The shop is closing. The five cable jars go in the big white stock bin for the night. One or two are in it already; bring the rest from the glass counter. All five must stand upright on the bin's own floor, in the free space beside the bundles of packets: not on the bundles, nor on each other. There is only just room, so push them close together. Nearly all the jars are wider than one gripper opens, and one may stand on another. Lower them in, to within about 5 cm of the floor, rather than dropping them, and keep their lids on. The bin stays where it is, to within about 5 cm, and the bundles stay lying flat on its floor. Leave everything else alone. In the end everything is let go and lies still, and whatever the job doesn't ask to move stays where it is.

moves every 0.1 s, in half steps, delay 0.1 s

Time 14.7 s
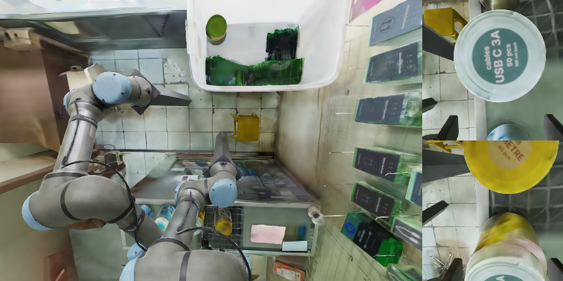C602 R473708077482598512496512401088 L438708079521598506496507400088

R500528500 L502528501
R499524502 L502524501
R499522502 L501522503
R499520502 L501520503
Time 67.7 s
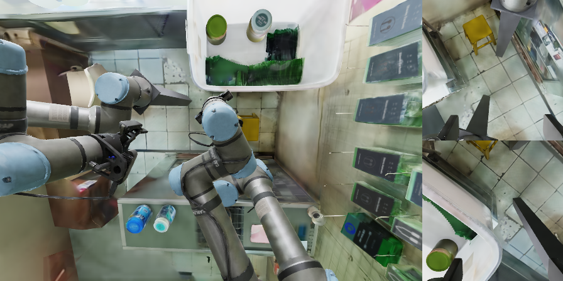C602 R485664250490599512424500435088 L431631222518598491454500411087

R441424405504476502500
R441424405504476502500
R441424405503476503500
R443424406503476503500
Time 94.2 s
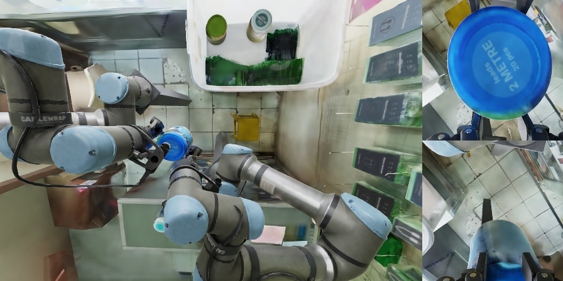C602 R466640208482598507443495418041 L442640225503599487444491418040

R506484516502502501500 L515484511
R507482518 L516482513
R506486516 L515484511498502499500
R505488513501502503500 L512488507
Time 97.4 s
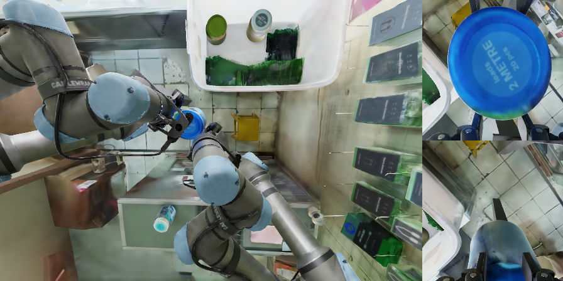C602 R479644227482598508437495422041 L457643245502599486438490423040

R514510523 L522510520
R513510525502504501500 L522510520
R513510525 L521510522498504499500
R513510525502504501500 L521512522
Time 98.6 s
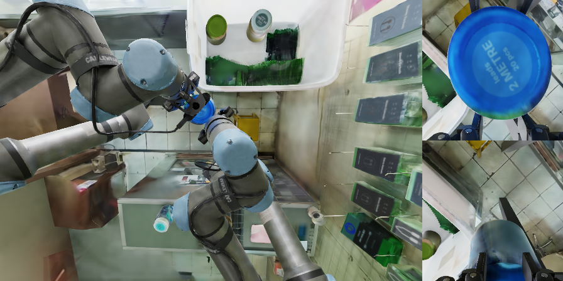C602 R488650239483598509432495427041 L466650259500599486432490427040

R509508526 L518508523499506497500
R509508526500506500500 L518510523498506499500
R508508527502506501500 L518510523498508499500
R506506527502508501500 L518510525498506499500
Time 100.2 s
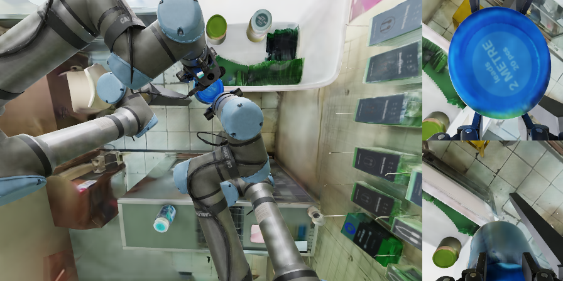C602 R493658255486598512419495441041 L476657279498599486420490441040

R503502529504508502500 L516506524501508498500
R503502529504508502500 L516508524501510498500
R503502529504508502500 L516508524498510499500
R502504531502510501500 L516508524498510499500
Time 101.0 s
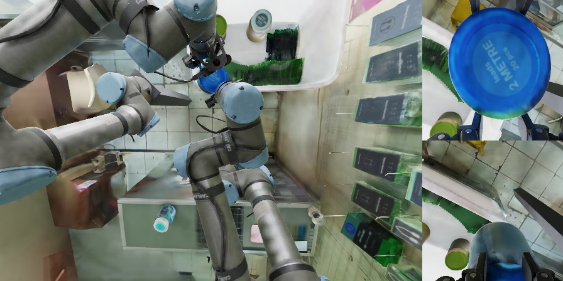C602 R495661264487598513413495451041 L481661289496599487414490451040

R502504531504508502500 L516510524499508497500
R502502531502510501500 L516510524499508497500
R502504531503510499500 L516510524498510499500
R502502531503510499500 L516508522498510499500
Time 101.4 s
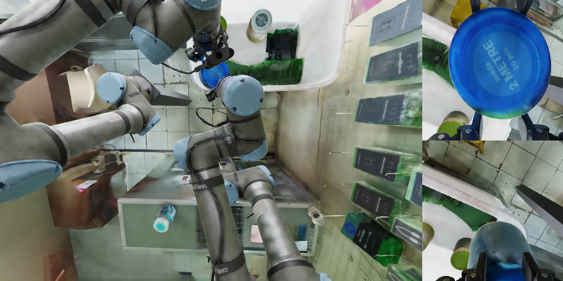C602 R496663268488598514411495455041 L483663295496599487411490455040

R502504531504508502500 L516508524498510499500
R502502531504508502500 L516508524500510500500
R502504531504508502500 L516510524500510500500
R502502531502510501500 L516510524500510500500
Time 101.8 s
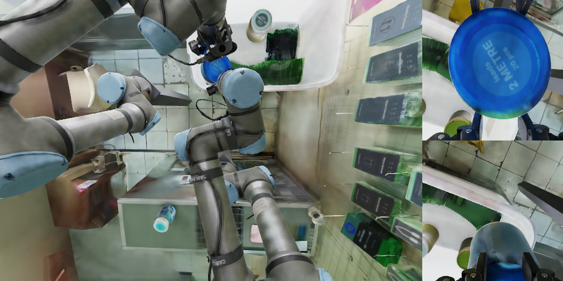C602 R497665273489598515408495460041 L485665300495599487409490461040

R501504533502510501500 L516510524498508499500
R501502533504510502500 L516508524498508499500
R501504533504508500500 L516510522498508499500
R502502531504508502500 L516510522499510497500
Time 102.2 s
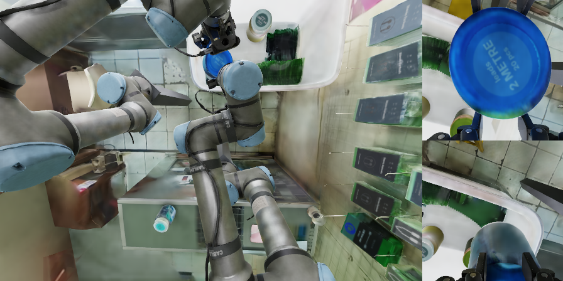C602 R498667277490598515406495466041 L488666305494599487407490466040

R503502534502508501500 L516510522498510499500
R503502534504510502500 L516508524498510499500
R501504533502510501500 L516510522498510499500
R502506531504508502500 L516512522498508499500
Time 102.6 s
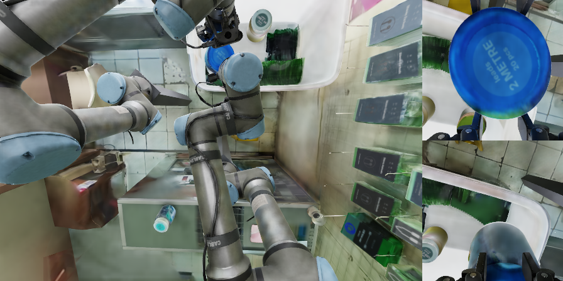C602 R499669282490598516404495472041 L490668310493599488405490471040

R504506532502506501500 L516514522498508499500
R504508532504506500500 L517514521498506499500
R504508532503508499500 L515514522498508499500
R504508532504508502500 L515514520498506499500
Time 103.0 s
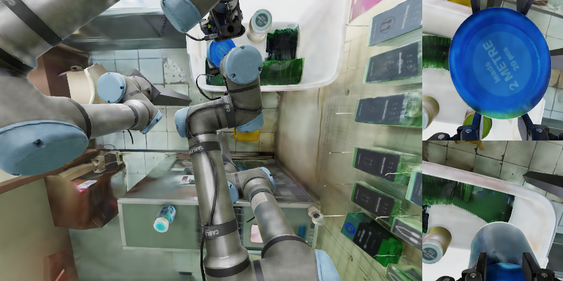C602 R500671286492598516403496476041 L493671315493599488403490476040

R505508533 L515516520498506499500
R506510531 L516518518
R506512531504502502500 L514520517500504500500
R506512531 L514520517
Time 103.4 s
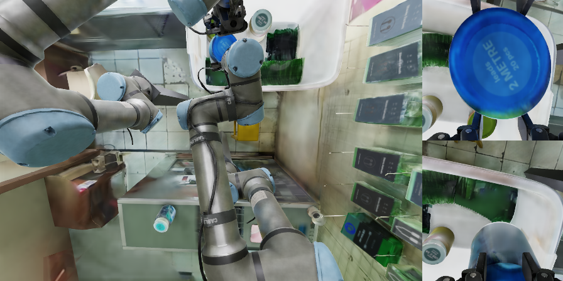C602 R502674291492598516402495479041 L495674319493599488403490479040

R504512530502504501500 L514520517498504499500
R507512529 L515520515
R508514527 L515522515
R510516528 L516524513
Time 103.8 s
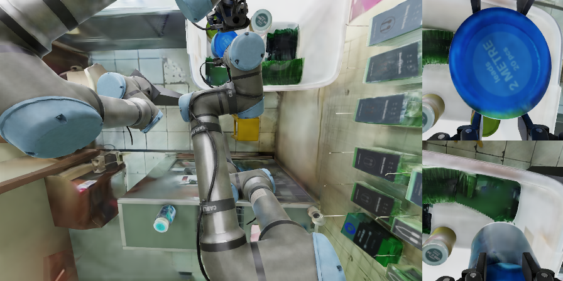C602 R503678295492598516402495481041 L497678323492599488402490480040

R508516527 L513524514
R508516527 L513524514
R507516529 L513522514
R510516528 L513524514
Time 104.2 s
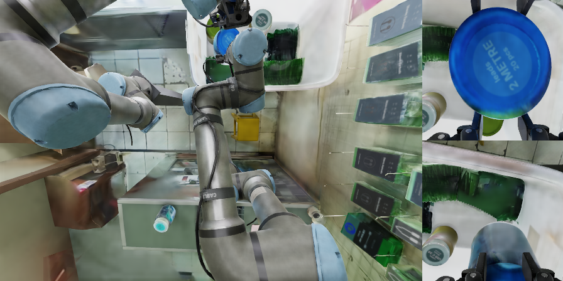C602 R505682298492598516402495481041 L499682327492599488402490480040

R508516527 L513522514
R508516527 L514524513
R508516527 L514524513
R510516528 L515524515
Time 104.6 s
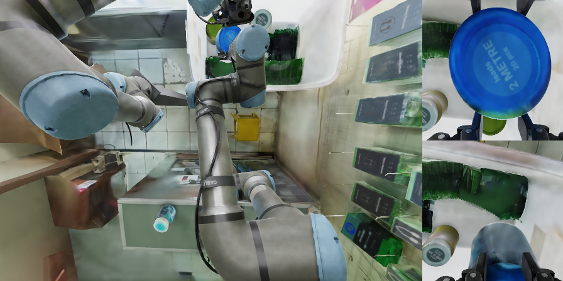C602 R507687302492598516402495481041 L501686331492599488402490480040

R509516530 L513524514
R509516530 L515524515
R507516529 L513524514
R508514527 L514524513
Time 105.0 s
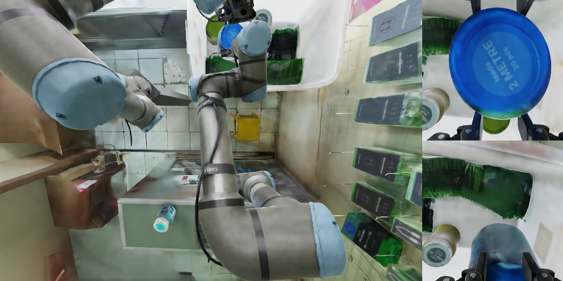C602 R510691305492598516402495481041 L504690334492599488402490480040

R507516529 L513524514
R508516527 L513524514
R507516529 L513524514
R508516527 L514524513
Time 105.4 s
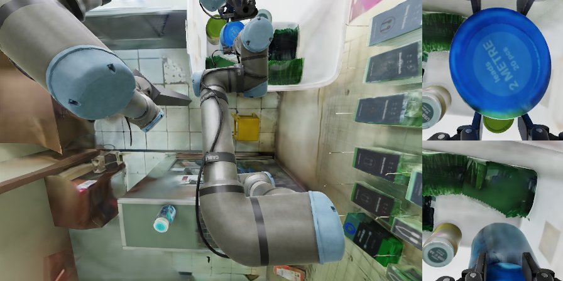C602 R512695309492598516402495481041 L506695338492599488402490480040

R509516530 L515524515
R507516529 L513524514
R507516529 L513524514
R508516527 L514524513
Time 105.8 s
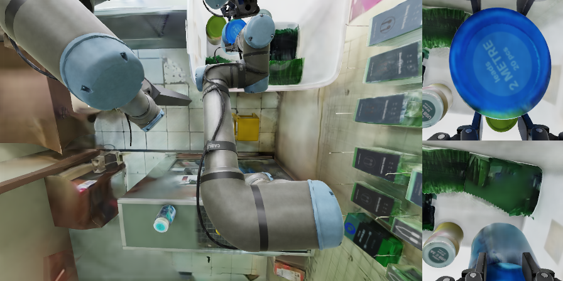C602 R514699313492598516402495481041 L508699342492599488402490480040

R510516528 L516524513
R507516529 L514524513
R507516529 L513524514
R507514529 L513524514
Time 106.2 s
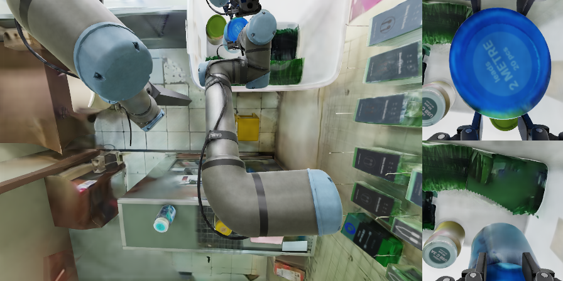C602 R516704316492598516402495481041 L510703345492599488402490480040

R507514529 L514524513
R507516529 L514524513
R507516529 L514524513
R507516529 L516524513
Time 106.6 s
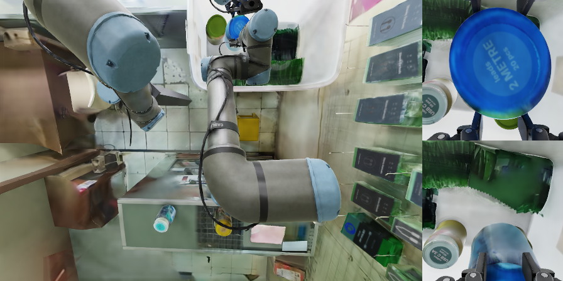C602 R518708320492598516402495481041 L512707349492599488402490480040

R507516529 L514524513
R507516529 L514526513
R507516529 L514526513
R507514529 L516526513
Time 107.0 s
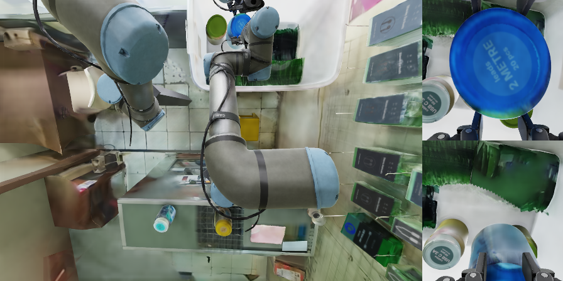C602 R520712323492598516402495481041 L514712352492599488402490480040

R507514529 L513524514
R507514529 L513524514
R507516529 L513524514
R507516529 L516524513
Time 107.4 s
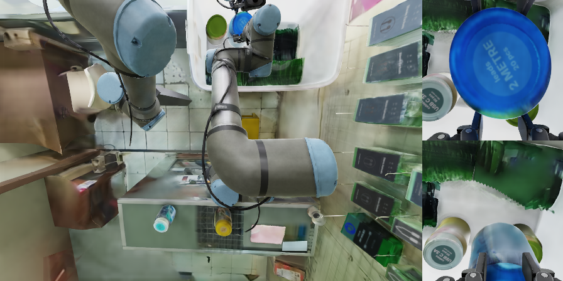C602 R522716327492598516402495481041 L516716356492599488402490480040

R507516529 L514524513
R507516529 L514524513
R507516529 L514524513
R506514527 L514524513
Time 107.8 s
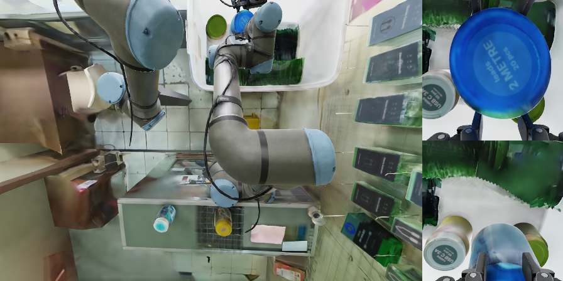C602 R524721331492598516402495481041 L518720359492599488402490480040

R504512526 L513522510
R503508523 L512518507
R503508523 L510516507
R500504520 L509512504
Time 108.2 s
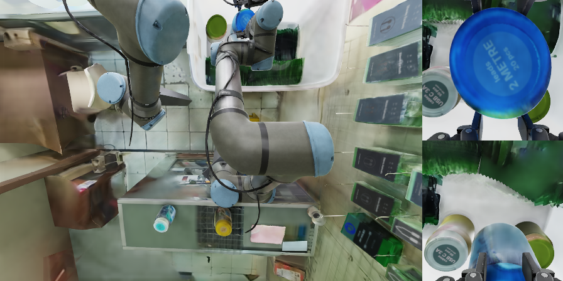C602 R526724334492598516402495481041 L520724362492599488402490480040

R501504518 L508514501
R499502517 L508512501
R499504517 L506514501
R499504517 L506512501
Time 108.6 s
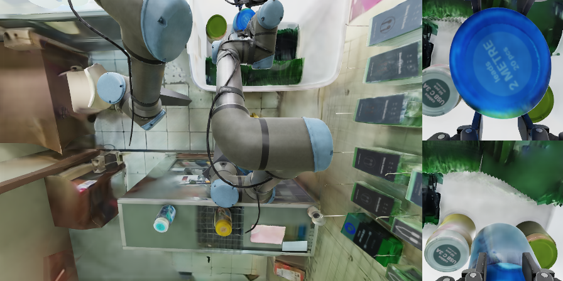C602 R527726335492598516402495481041 L521726364492599488402490480040

R500502515 L507512499
R498502514 L507510499
R498500514 L505510498
R498500514 L505510498
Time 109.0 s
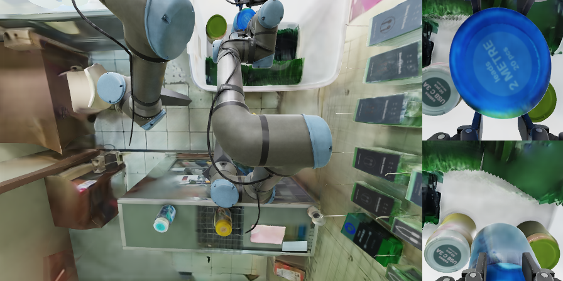C602 R528728336492598516402495481041 L521728365492599488402490480040

R496498514 L505506498
R497498512 L504506495
R495498511 L504506495
R496498509 L505508493
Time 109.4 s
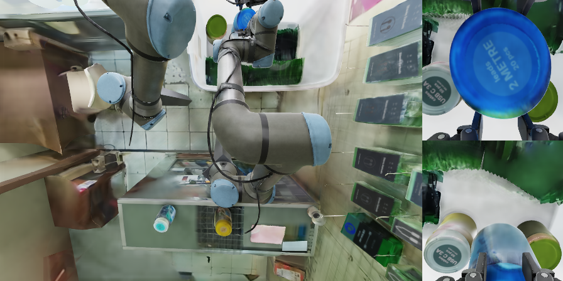C602 R528729337492598516402495481041 L522729366492599488402490480040

R496498509 L505508493
R496498509 L505508493
R496498509 L503508493
R495498511 L505508493
